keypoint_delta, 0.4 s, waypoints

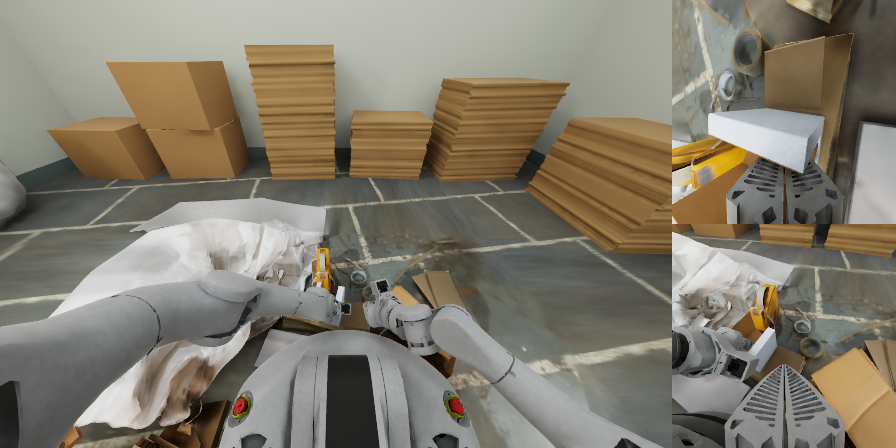R 111 704 403, -18 78 59, 96 0 29, 0. L -32 883 489, 6 89 46, -11 46 -88, 0. Base. Camera 976, 0 63 78, 100 0 0

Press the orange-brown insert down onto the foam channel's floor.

R500501499500500502501499502 L504498498500500500500500500 B500500501
